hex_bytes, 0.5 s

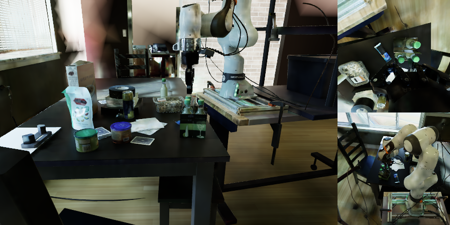R 93 209 939, 2 100 -2, -19 -2 -98, 44. Camera 402, 0 32 95, 100 0 0

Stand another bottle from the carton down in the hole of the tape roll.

8008088008058077ED7F0
